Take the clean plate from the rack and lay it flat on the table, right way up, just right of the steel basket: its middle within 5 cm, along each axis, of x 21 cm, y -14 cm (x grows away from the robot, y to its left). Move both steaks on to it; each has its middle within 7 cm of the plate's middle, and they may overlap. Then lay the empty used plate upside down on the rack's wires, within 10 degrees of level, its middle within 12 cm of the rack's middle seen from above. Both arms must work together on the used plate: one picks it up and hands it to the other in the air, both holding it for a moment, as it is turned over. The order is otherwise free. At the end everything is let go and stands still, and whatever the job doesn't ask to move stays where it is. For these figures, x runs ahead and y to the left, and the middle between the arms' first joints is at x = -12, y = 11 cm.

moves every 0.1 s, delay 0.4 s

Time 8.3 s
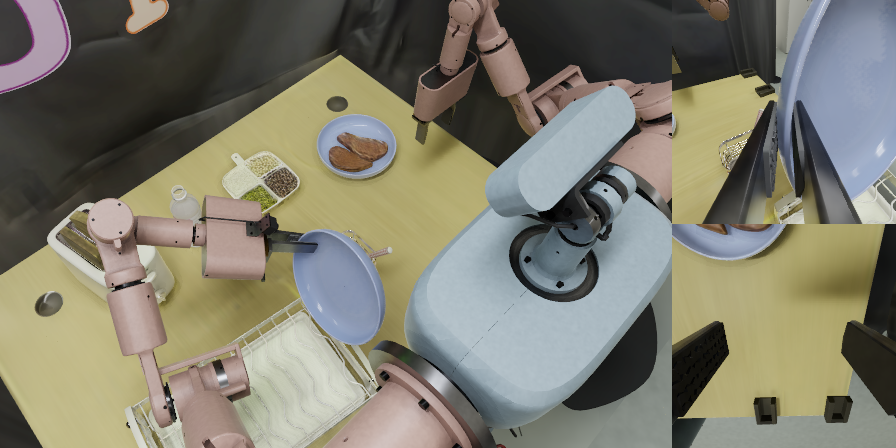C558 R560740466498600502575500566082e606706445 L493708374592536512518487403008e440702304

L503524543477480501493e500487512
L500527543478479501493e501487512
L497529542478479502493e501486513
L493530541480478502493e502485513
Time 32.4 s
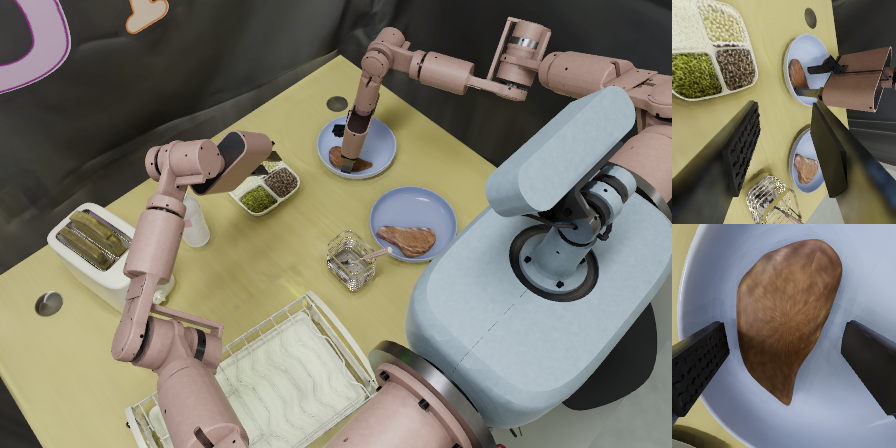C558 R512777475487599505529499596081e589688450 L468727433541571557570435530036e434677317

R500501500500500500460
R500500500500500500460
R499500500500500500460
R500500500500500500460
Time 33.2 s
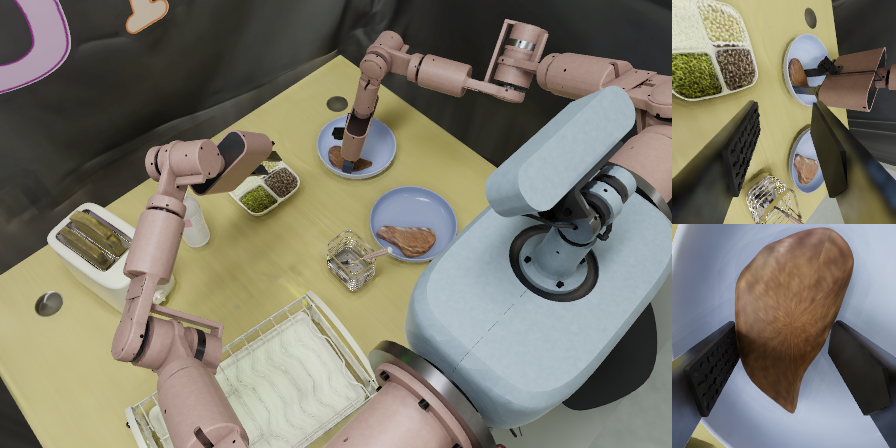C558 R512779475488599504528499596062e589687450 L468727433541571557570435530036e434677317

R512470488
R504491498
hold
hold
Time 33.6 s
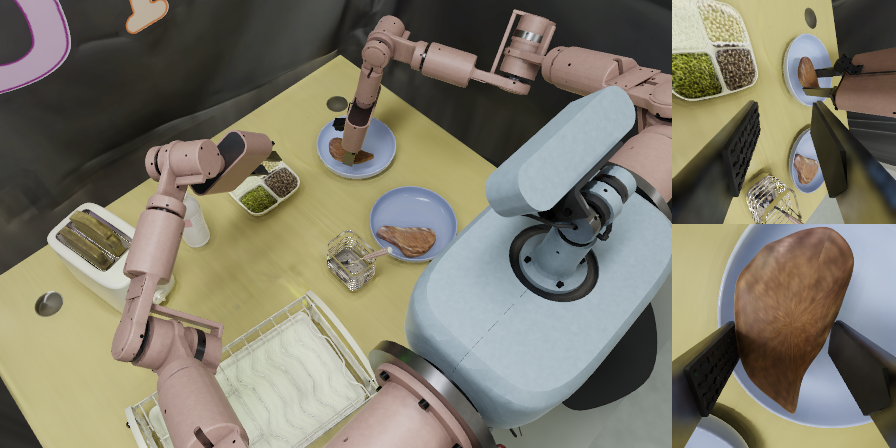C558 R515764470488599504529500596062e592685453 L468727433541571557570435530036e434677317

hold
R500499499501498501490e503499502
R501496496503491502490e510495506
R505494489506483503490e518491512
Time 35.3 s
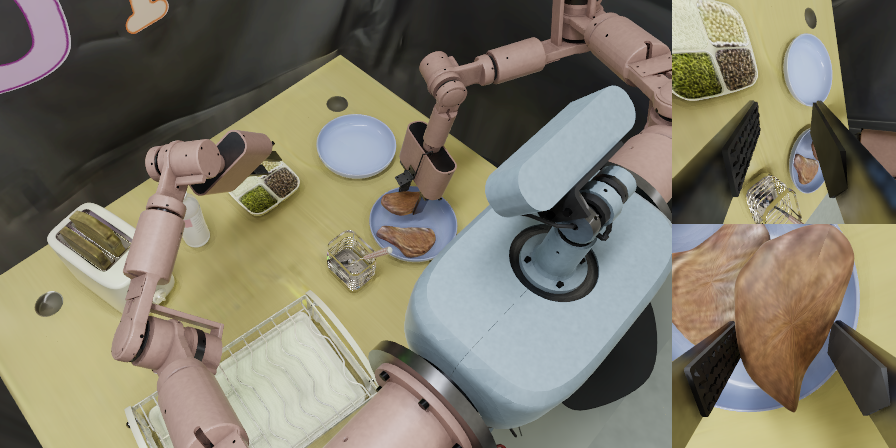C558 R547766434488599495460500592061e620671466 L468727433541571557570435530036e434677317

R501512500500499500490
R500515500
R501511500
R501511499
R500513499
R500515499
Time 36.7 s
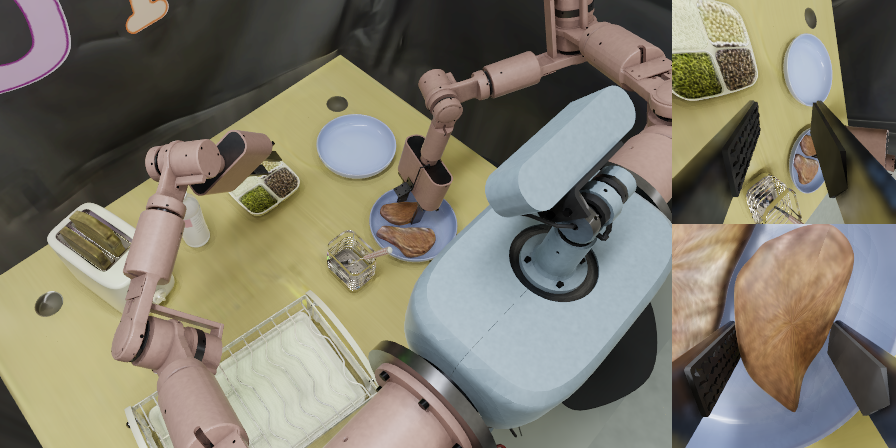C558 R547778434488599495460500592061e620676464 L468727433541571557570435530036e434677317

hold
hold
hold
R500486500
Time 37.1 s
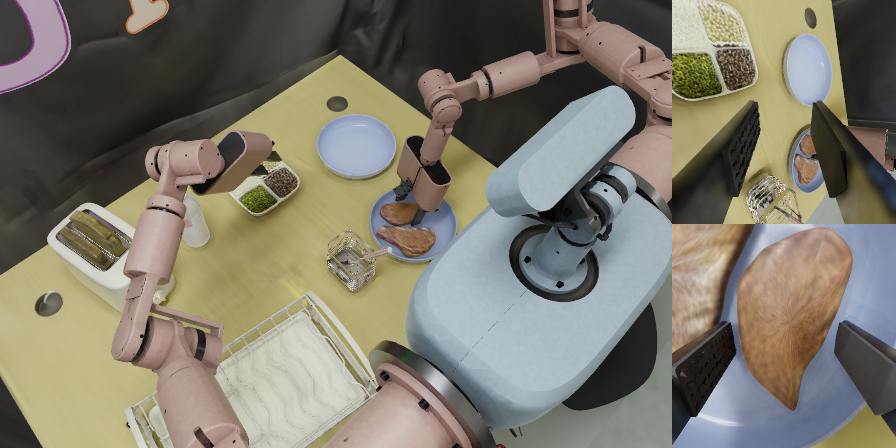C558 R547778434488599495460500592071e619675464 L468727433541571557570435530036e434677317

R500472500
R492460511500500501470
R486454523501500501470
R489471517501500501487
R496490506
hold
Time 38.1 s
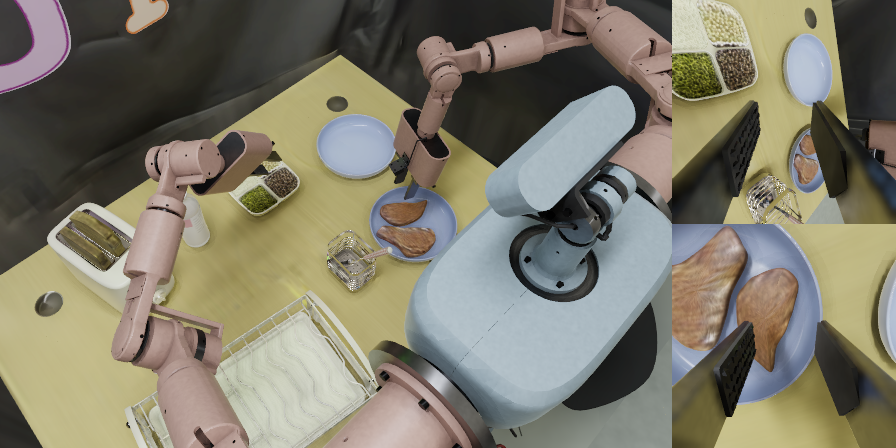C558 R543761439487599495460499592041e619667467 L468727433541571557570435530036e434677317

R488499518499514501500e499506499
R479497534497526502500e501511498
R475496550495537503500e502515496
R478498562492545503500e503518496
R487501568490551502500e503519495
R499505568488553501500e503520494
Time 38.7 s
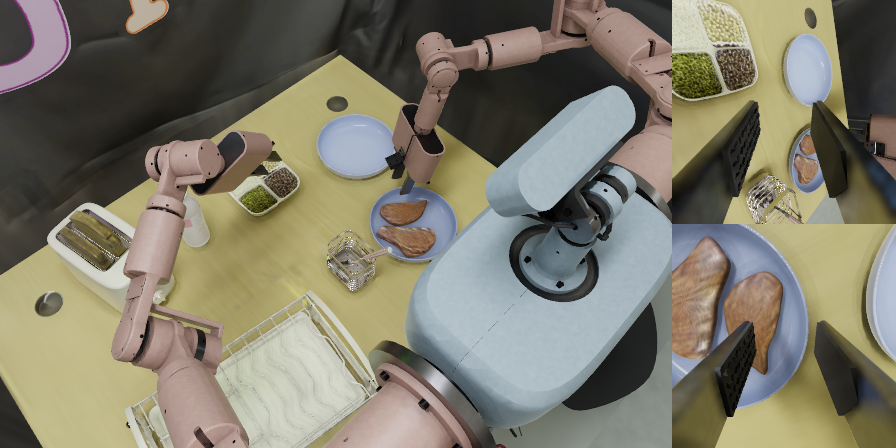C558 R539761446484599496479501598041e619669466 L468727433541571557570435530036e434677317

R510508562486552501500e505519494
R518512553485549500500e505517495
R522514542487541499500e503514495
R520512529489531499500e502511496
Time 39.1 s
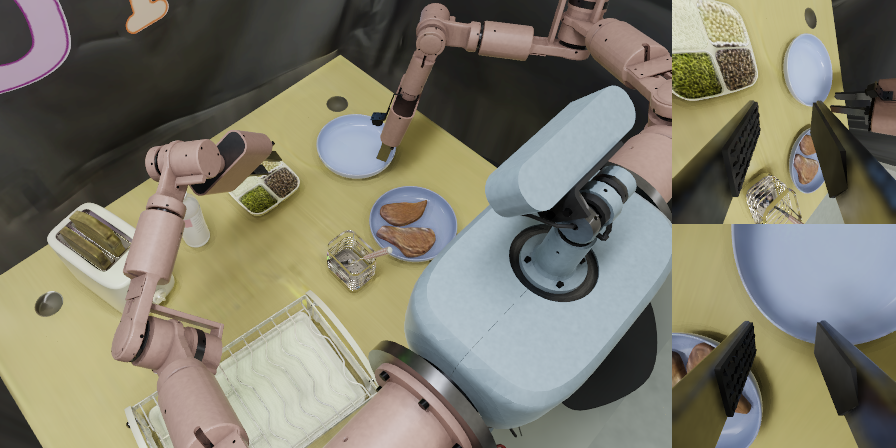C558 R533760473478598496549514586041e620676464 L468727433541571557570435530036e434677317

R514508516493518499500e501507498
R506504506497507500500e500502499
R501501501
hold
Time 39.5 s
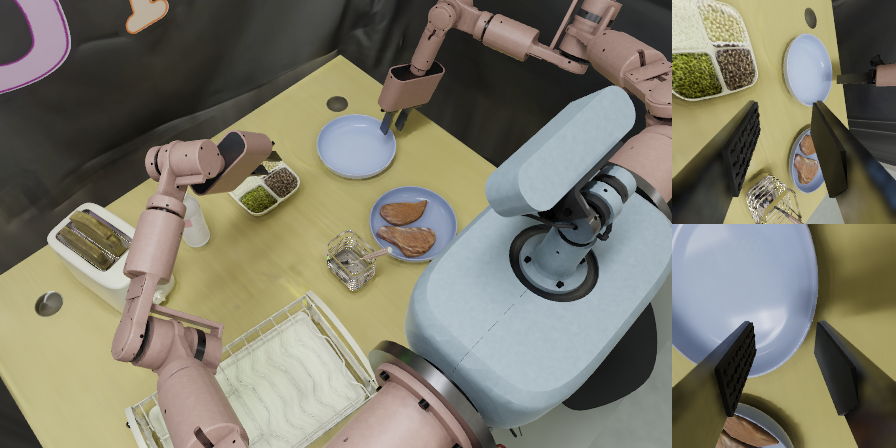C558 R541765491475597492588526539041e621682463 L468727433541571557570435530036e434677317

hold
hold
R498506501500500500487
R497512501500500499487
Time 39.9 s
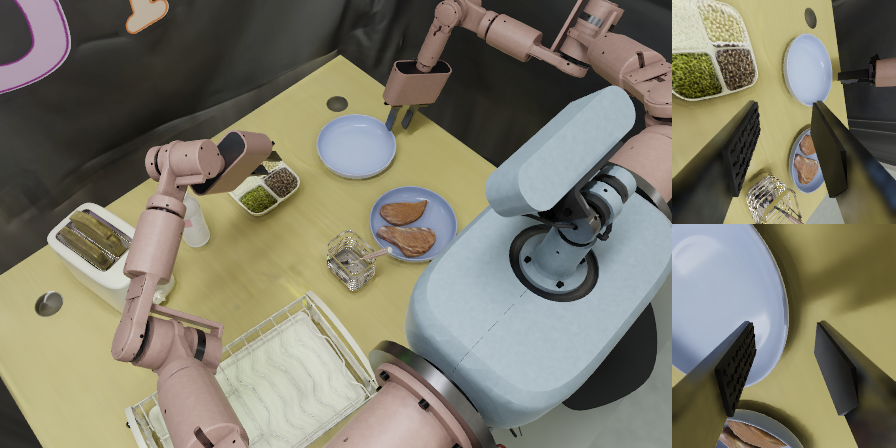C558 R543766493475596491591526533041e622683462 L468727433541571557570435530036e434677317

R496514500500500499494
R496510500
R497510499
R496513499
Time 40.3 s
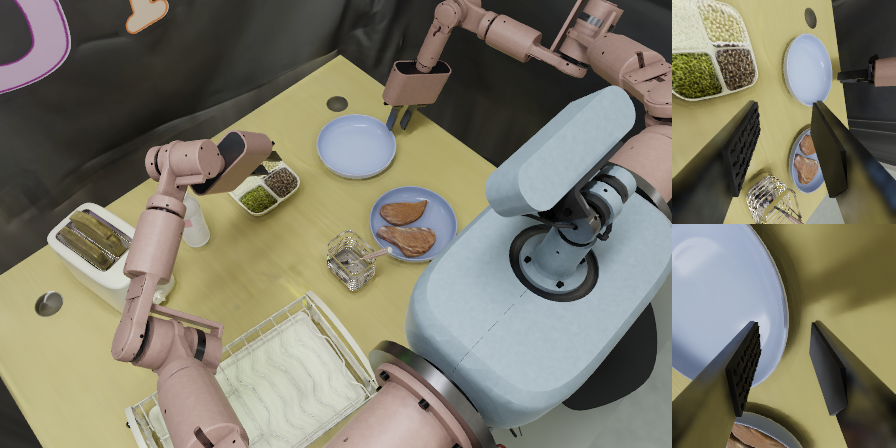C558 R542768493475597491591526532030e621683462 L468727433541571557570435530036e434677317

R496515498
R497510498
R497508498
R497509499
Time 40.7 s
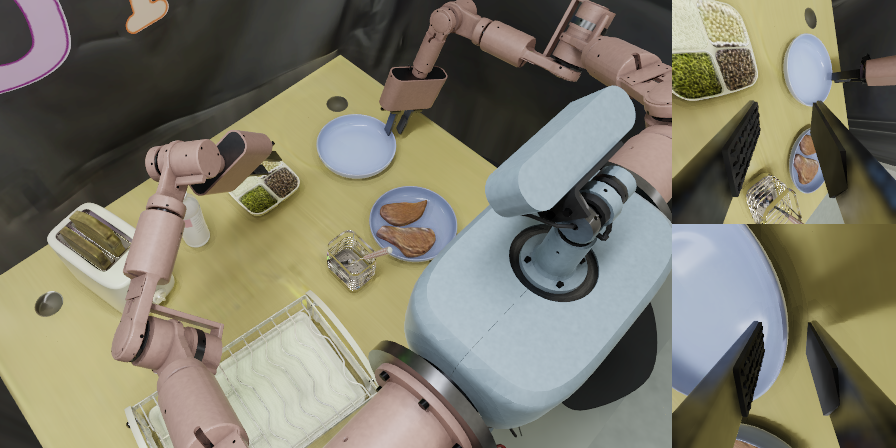C558 R541773493476597491591526533029e618685461 L468727433541571557570435530036e434677317

R498506499500500500471
R499502499500501500471
R500500500500500500493
hold
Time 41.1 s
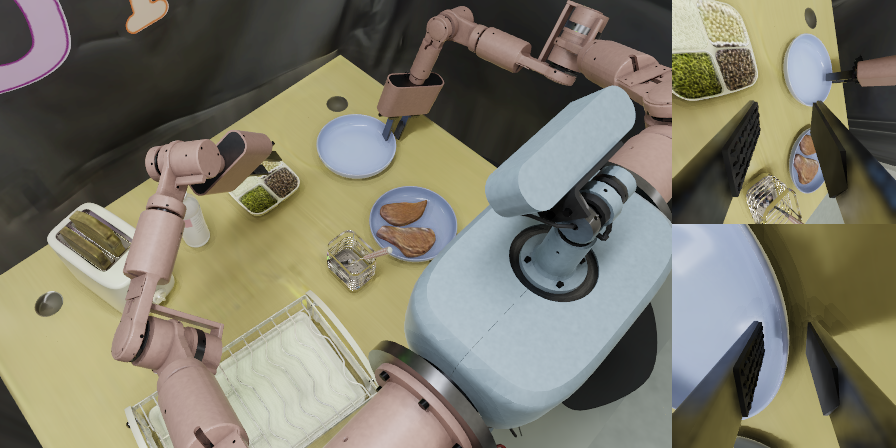C558 R540777493476597491591526533029e616687460 L468727433541571557570435530036e434677317

hold
hold
R500482500
R500464500
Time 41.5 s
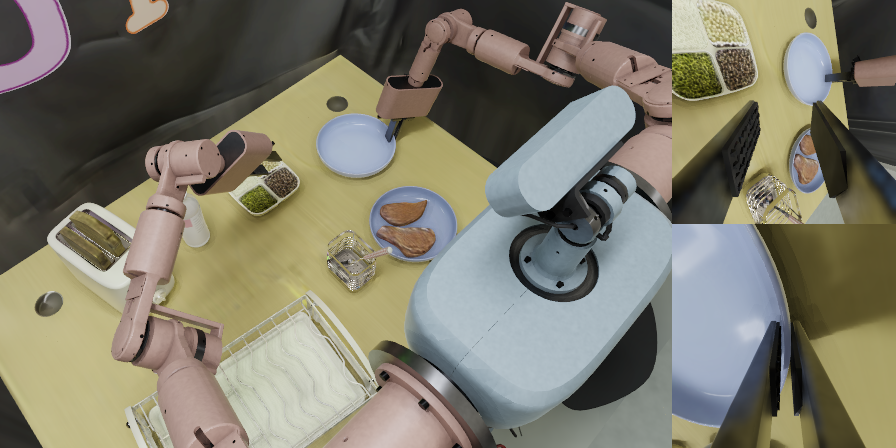C558 R540778493476597491591526533005e616687460 L468727433541571557570435530036e434677317

R499449502
R500442502
R500463502
R500488503
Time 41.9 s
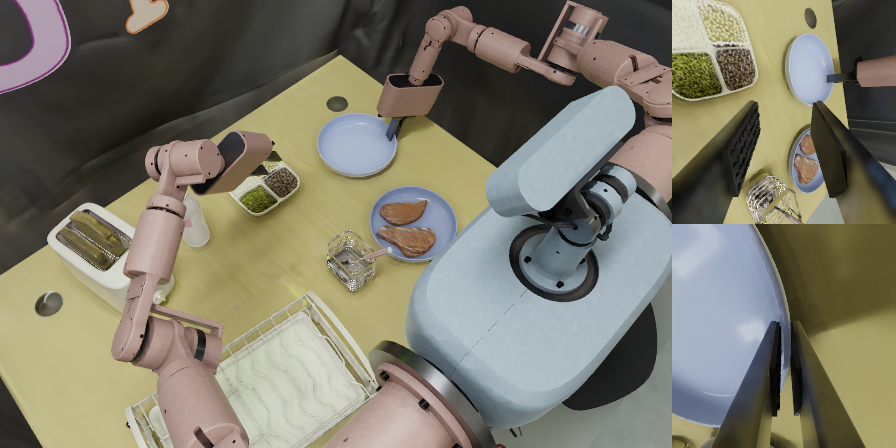C558 R540774492477597491591525532005e617685460 L468727433541571557570435530036e434677317

hold
hold
hold
hold
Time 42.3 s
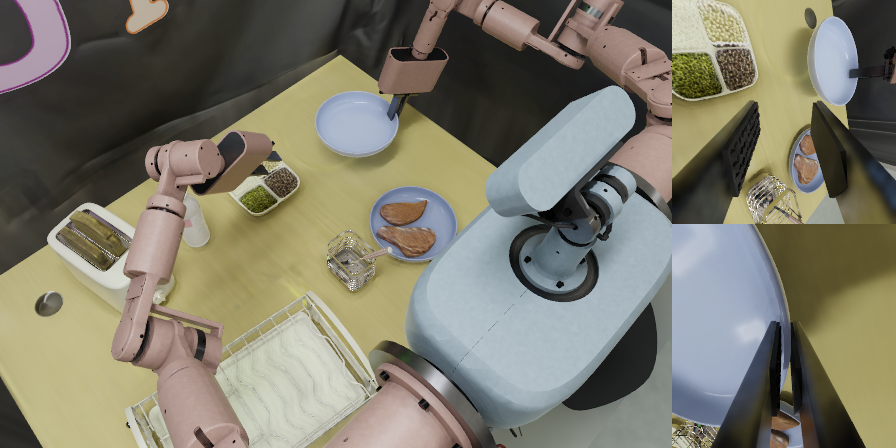C558 R539756493476597491591526533005e619678464 L468727433541571557570435530036e434677317

R492494493503495499496e494497500
R474477478510480496496e475489500
R454452465520462492496e452475498
R441425461532451488496e433459493
R439401465543448486496e426446486
R442385470549451487496e429437478
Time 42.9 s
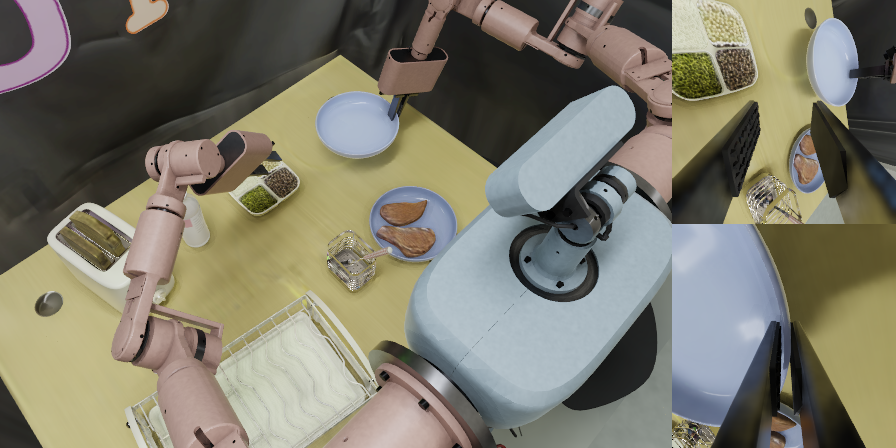C558 R537754490480598495588520544005e613675463 L468727433541571557570435530036e434677317

R450383473549460489496e440437473
R462397476543471493496e454446472
R477431481528483497496e473465480
R490470491511494500496e489485491
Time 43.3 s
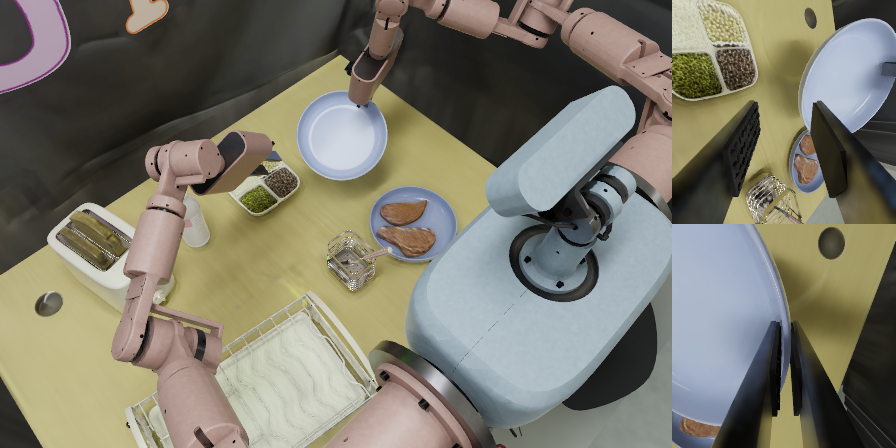C558 R514717477490591539535466587005e591659459 L468727433541571557570435530036e434677317

R497493498
hold
hold
hold
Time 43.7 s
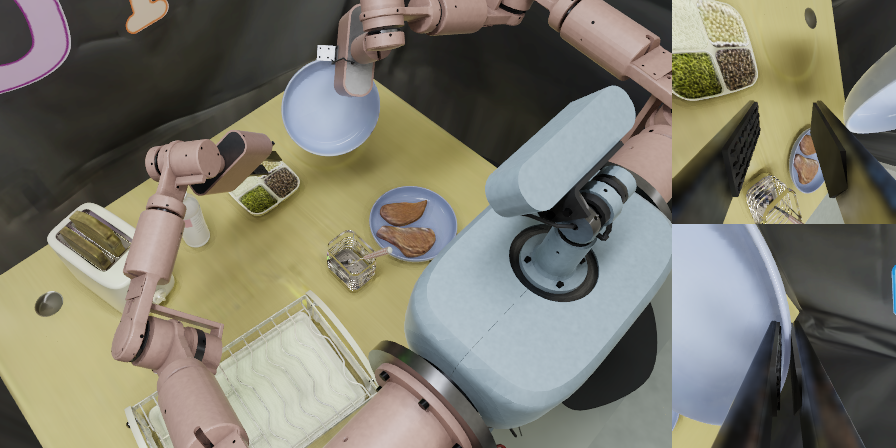C558 R503688469480569569508431572005e576643452 L468727433541571557570435530036e434677316

L500498502504501501500e498505496
L502493508512503503500e493513488
L505486511520505505500e489522478
L511478508525506506500e487527471
L517473500526507505500e487528468
L520474493523506503500e489524470
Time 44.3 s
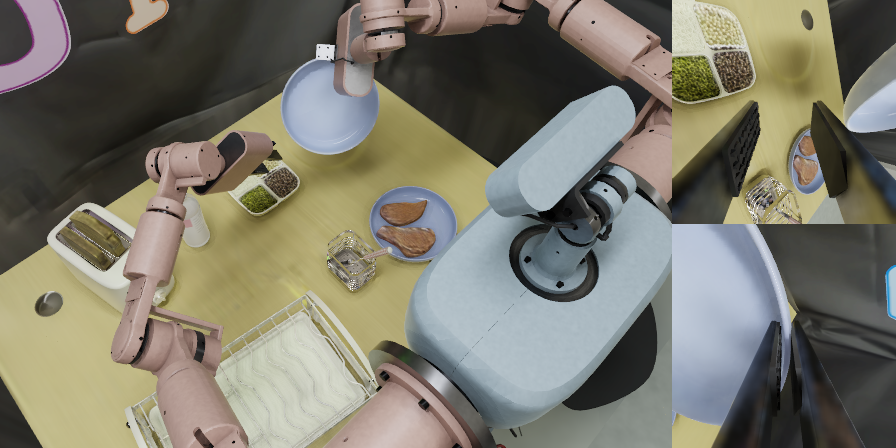C558 R503688469480569569509431572005e576642451 L468726435542567561572434523036e432680314

L514483492515504501500e493516479
L505495495505502501500e497507491
hold
hold
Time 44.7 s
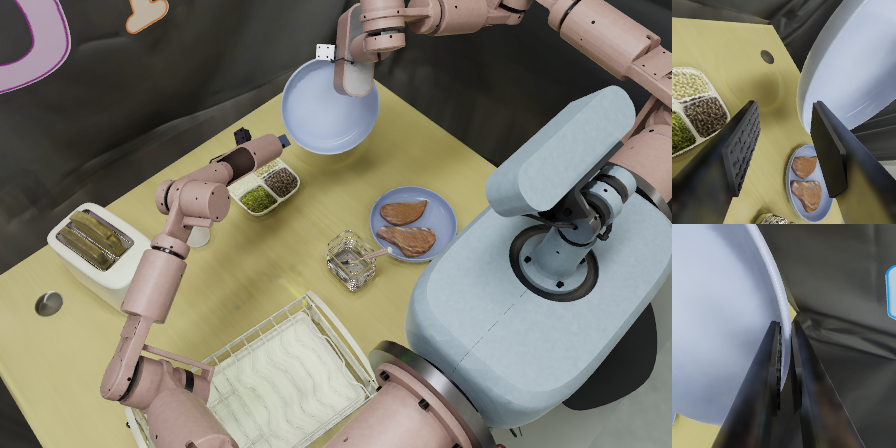C558 R503688469480569569509431572005e576642451 L475714436544544578577437492036e428688305

hold
hold
L502502505e504501503
L505508516e511501512
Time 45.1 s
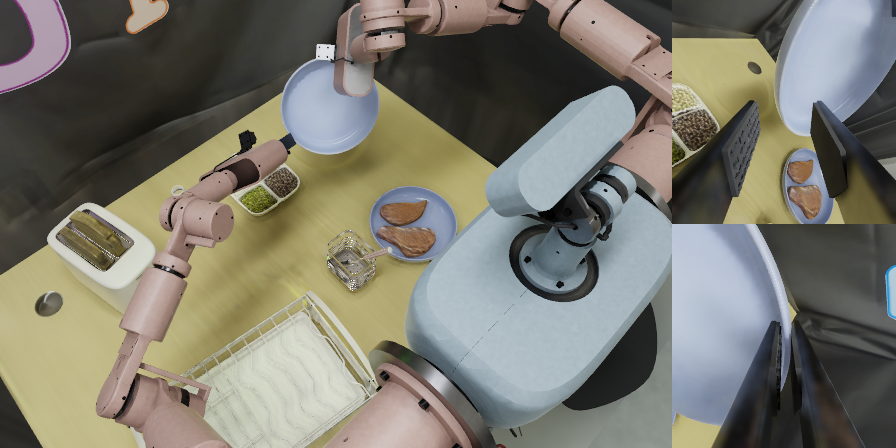C558 R503688469480569569509431572005e576642451 L476713435545541579577438488036e427691301

L510513526e519499522
L514515531e524497527
L516514529e524496525
L512509519e517497517
L506503508e507499507
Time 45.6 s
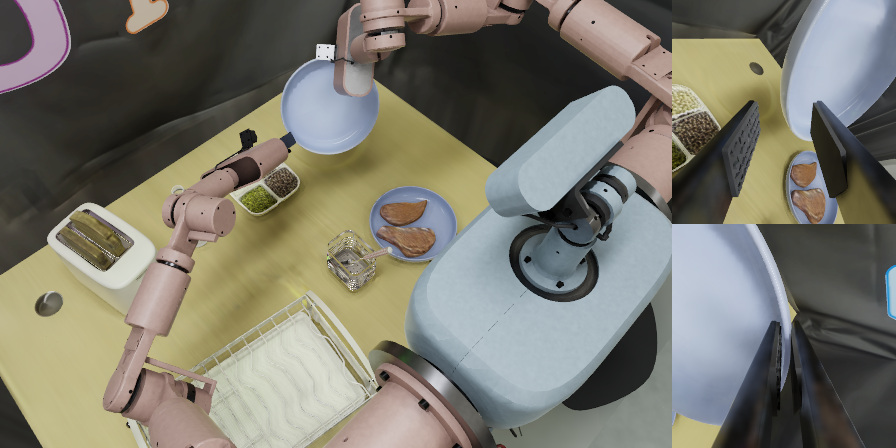C558 R503688469480569569509431572005e576642451 L477717440545542579578438489036e431691305

L502500502
hold
hold
hold
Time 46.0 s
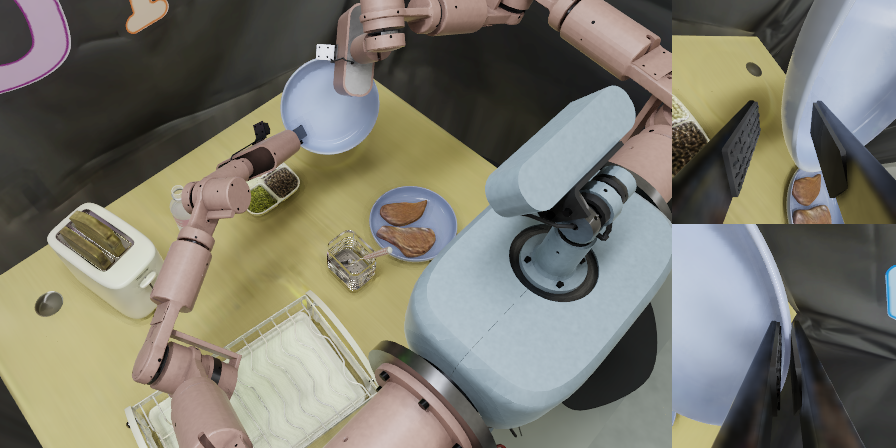C558 R503688469480569569509431572005e576642451 L481721448545542579578438489036e438690312

L500500500501500500464
L500500500501500500464
L500500500500500499488
L500500500500500499490
L500500500500500499490
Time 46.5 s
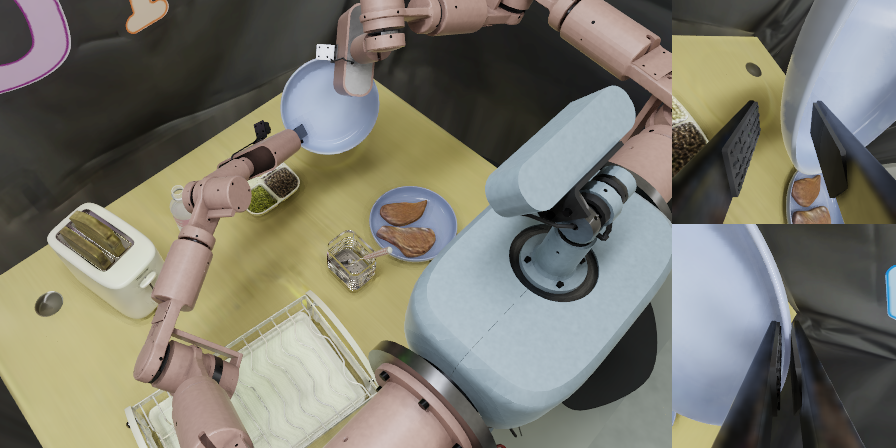C558 R503688469480569569509431572005e576642451 L481720449545541579578438488012e438690313

L500500500500500500490
hold
hold
hold
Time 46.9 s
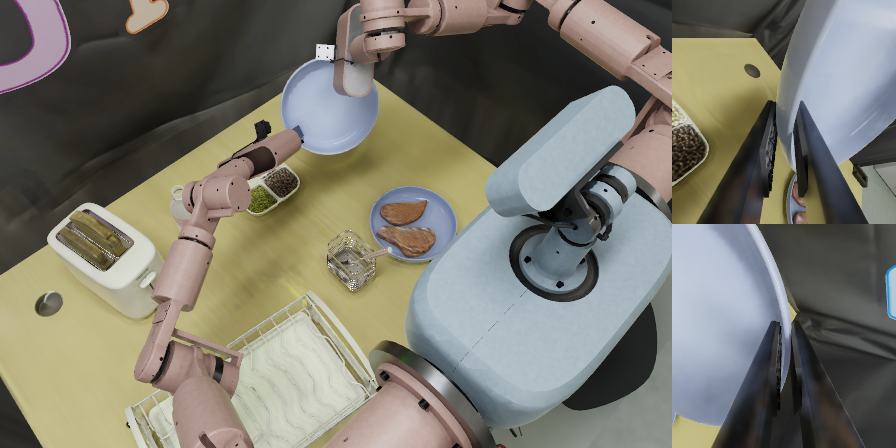C558 R503688469480569569509431572005e576642451 L482721449545541579578438487010e438690313

hold
hold
hold
hold
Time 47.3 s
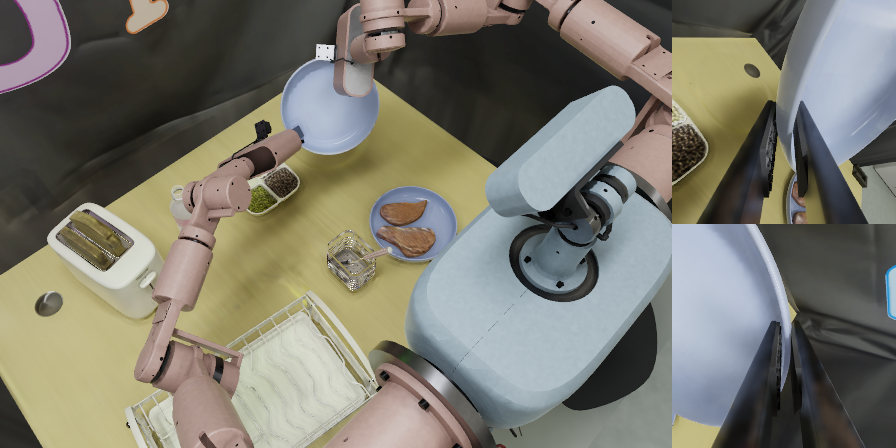C558 R503688469480569569508431572005e576642451 L482721449545541579578438487010e438690313

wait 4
R500500500500500500532
R500500500500500500532
R500500500500500500515 L500500500500500500492
L500500500500500500492
L500500500500500500492
hold
R502488488
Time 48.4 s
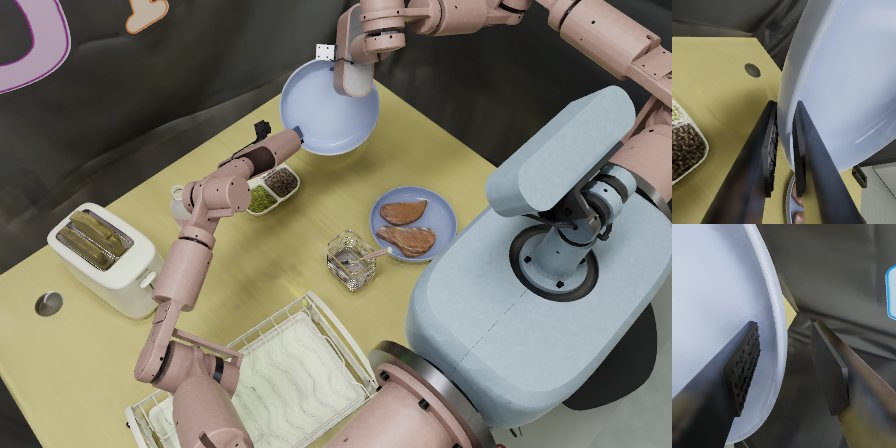C558 R503688469480569569508431572035e575642451 L481721449545541579577438488009e438690313

R503475476
R501469479
R501469488
R501469492
R501469492
R501482495
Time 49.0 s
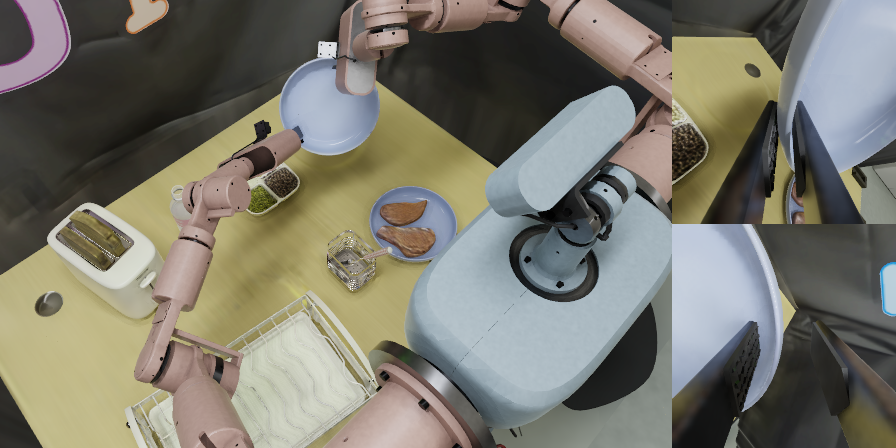C558 R504680463481569569509431572035e574637449 L481721449545541579577438488009e438690313

R500494499
hold
hold
L498499501e500500500
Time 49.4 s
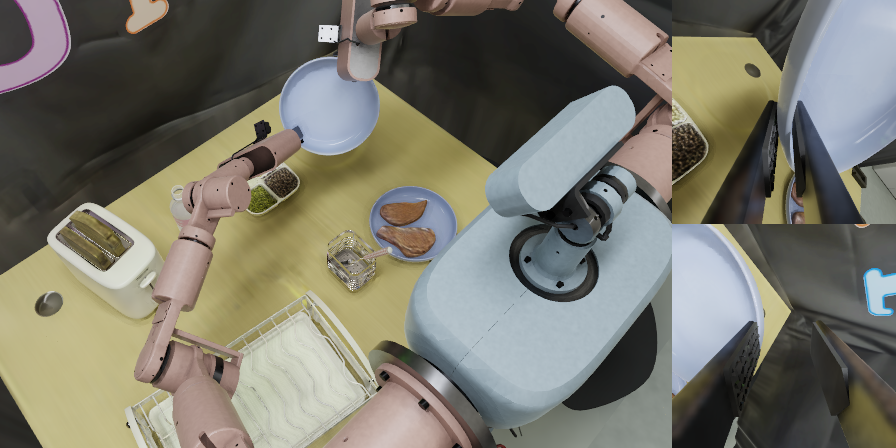C558 R505669460480569570510431571035e572631447 L481721449545541579577438488009e438690313

L493499503502499502492e499500499
L486497506504497504492e498501498
L478495509506496506492e497501497
L472493511508496507492e496500497
L466491512509495509492e495501496
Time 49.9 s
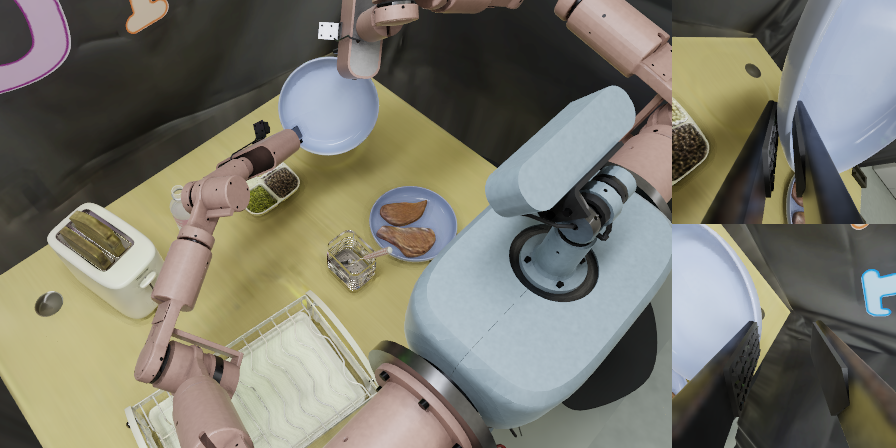C558 R505669460480569570509431572035e572630447 L480720449545540580578438488009e438690313

L460488512511494511492e495501495
L457484512513493513492e494501494
L454480511514493514492e493501493
L453476508515494517492e493501493
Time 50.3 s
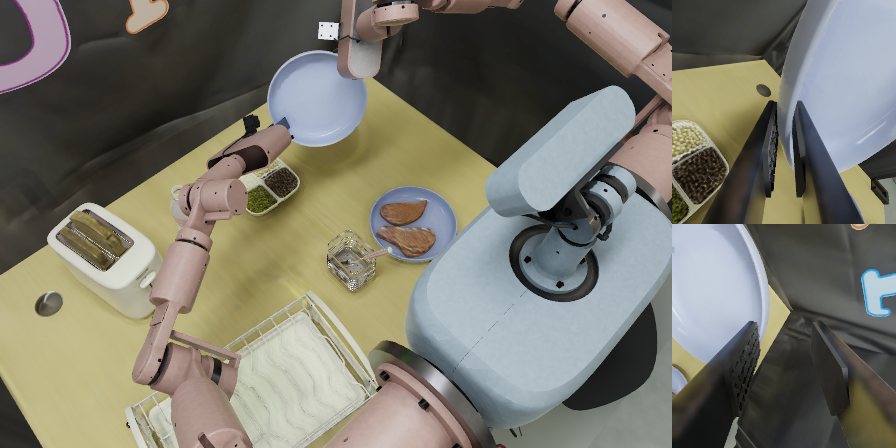C558 R505669460480569570509431572035e572630447 L470717454536535586584448486009e437690311

L452471505516493518492e492501492
L454467502517494519492e492501491
L459463498518496523492e492500491
L463460493518496521492e492501490
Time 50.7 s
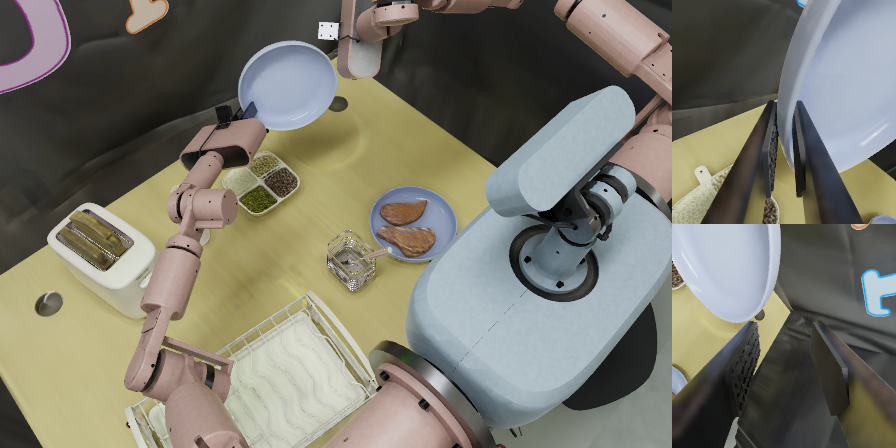C558 R505669460480569570509431572035e572630447 L455709458523524594593467485009e435690309

L472457489519497525492e492502490
L479457484520499525492e491501489
L488459479520500525492e490500489
L499463474519502528492e490500488
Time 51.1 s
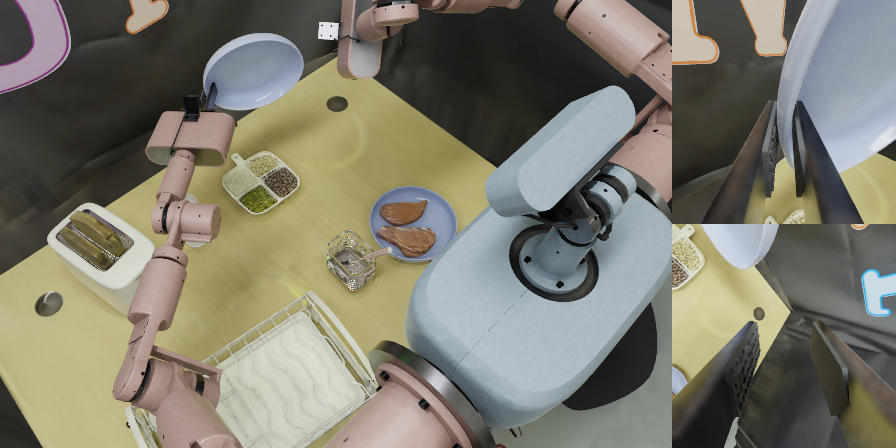C558 R505669460480569570509431572035e572630447 L435693459511500599599503489009e431691305

L508467470518504526492e490500488
L518473466518506528492e490499488
L525480461518508528492e490499487
L532489456517509527492e490499487
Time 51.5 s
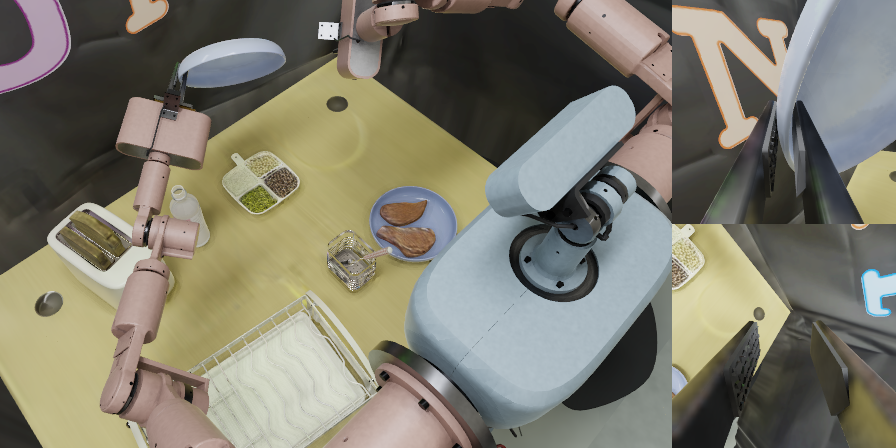C558 R505669460480569570509431572035e572630447 L430674450516475596591541496009e427691301

L537498452516511526492e490499486
L540508448514514526492e491499487
L541517443513515525492e491499487
L539524439512516523492e491498486
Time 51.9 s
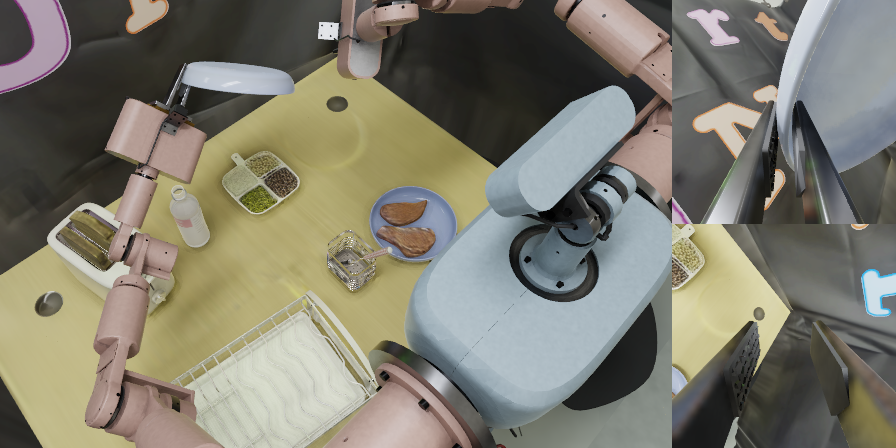C558 R505669460480569570509431572035e572630447 L438666437535461585571571503009e424690297

L536531435510518521492e492498487
L532536431509520520492e492497489
L526540428507520518492e493497489
L520540426505520516492e492498487
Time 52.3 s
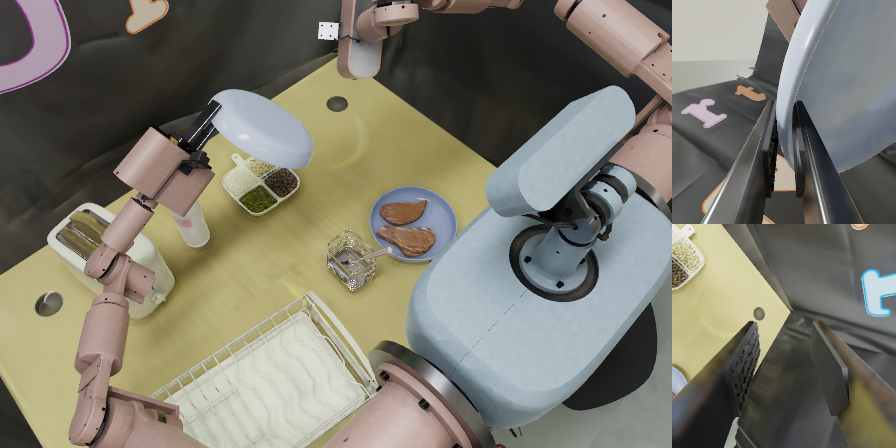C558 R505669460480569570509431572035e572630447 L457670410568464564539592511009e419690291

L514539425504521514492e493497488
L507538424502521512492e494497490
L501534425500521510492e494497489
L496529426499520508492e494497489
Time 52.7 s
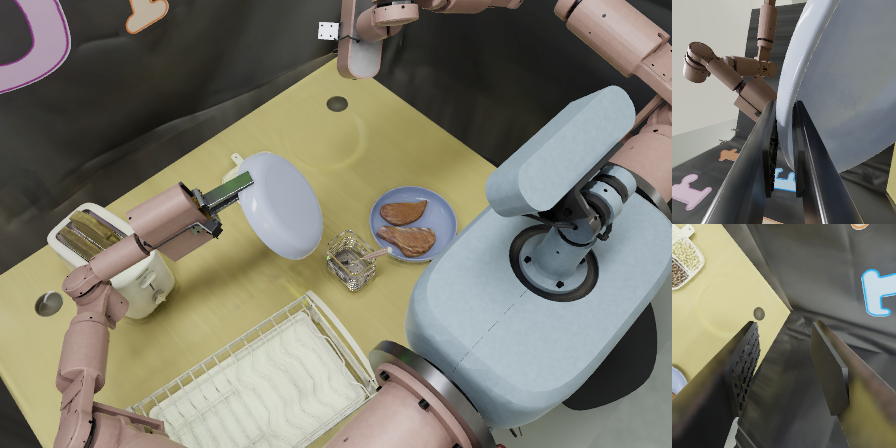C558 R505669460480569570509431572035e572630447 L469686381591479536517598514009e416689286

L493524429498518507492e494497488
L489519433497517505492e494498488
L486514437496517504492e496498492
L485510444496515503492e496498493
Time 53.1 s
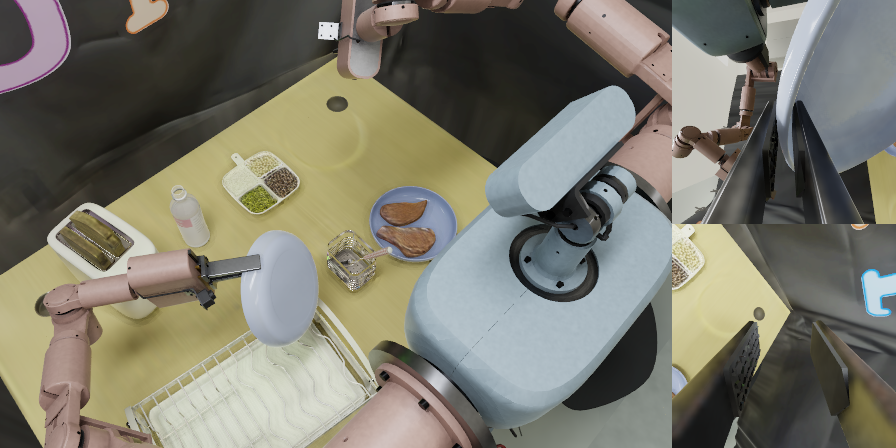C558 R505669460480569570509431572035e572630447 L470701349600493506506599513009e414688282

L485506450496513501492e496497493
L485503456496511500492e497498493
L486501462495510501492e497498494
L488500469496508500492e498498495
